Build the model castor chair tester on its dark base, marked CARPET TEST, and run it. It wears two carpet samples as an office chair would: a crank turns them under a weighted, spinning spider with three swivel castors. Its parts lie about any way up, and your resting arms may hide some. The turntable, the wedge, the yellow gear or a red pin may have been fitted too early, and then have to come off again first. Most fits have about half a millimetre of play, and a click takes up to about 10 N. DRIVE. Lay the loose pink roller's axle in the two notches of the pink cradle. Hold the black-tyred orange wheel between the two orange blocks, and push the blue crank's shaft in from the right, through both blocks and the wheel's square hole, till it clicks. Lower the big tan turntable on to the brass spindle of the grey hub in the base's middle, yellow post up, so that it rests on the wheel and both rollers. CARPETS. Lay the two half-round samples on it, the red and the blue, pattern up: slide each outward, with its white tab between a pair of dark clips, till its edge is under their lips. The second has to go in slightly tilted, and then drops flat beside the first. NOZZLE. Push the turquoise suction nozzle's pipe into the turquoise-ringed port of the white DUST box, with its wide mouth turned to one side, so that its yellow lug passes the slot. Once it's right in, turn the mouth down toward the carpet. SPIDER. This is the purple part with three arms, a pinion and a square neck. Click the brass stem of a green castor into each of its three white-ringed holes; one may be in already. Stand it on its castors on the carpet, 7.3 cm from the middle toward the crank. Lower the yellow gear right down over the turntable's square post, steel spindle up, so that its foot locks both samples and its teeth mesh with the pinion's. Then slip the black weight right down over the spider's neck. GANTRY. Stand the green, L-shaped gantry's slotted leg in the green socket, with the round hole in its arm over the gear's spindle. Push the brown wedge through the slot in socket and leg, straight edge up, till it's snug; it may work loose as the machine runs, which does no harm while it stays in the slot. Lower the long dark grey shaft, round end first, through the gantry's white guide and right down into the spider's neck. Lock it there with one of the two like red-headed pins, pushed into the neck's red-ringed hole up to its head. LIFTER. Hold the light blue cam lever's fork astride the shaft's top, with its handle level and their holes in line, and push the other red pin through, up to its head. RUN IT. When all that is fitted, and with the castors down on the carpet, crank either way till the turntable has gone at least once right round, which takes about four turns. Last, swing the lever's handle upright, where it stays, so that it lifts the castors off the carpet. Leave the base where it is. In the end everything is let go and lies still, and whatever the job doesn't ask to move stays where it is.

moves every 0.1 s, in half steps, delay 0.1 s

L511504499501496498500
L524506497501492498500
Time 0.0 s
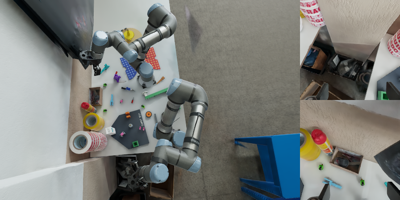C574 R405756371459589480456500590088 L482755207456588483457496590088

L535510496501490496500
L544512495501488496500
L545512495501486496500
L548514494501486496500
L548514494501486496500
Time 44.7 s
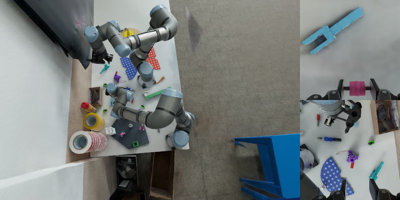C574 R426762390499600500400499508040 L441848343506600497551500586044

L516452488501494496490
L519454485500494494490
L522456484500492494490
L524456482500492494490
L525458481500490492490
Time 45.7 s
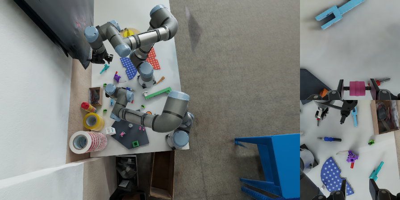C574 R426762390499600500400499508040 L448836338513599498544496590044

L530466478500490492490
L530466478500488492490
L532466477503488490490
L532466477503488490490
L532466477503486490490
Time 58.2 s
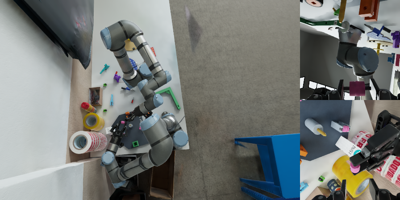C574 R463793294430566472468437429040 L456806291529517594405517526044

R501500496 L496498501
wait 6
R493508496
R485514495497500501500
R477522493
R471526493
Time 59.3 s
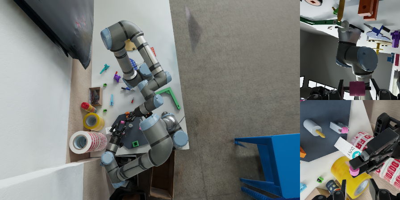C574 R464794293430566471469436429040 L455805291529517594405517526044

R471528493
R471526493
R476520497
R478520497
R480518496
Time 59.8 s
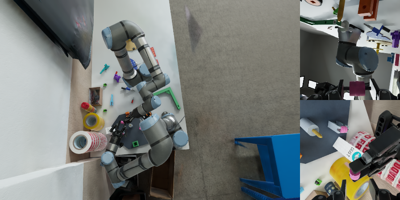C574 R460797291430565471470436430040 L455805291529517594405517526044

R482518497
R482516497
R482516497
R484514497
R484514497
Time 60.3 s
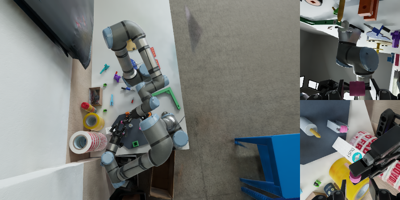C574 R457800291430565471470435430040 L455805291529517594405517526044

R486514498
R487512500
R487512500
R489510501
R490508499
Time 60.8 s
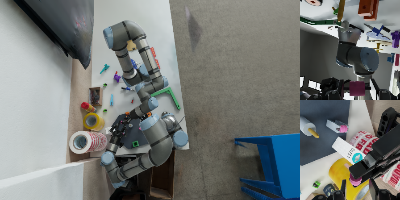C574 R456801290430565471470435430040 L455805291529517594405517526044

R492508500
R492508500
R492508500
R491508501
R491508501
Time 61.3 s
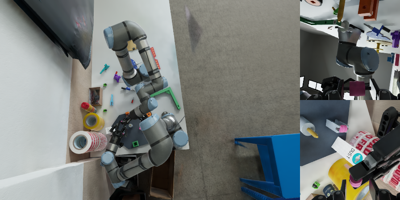C574 R455802289430565471470435430040 L455805291529517594405517526044

R491508501
R491508501
R492508500
R492508500
R492508500
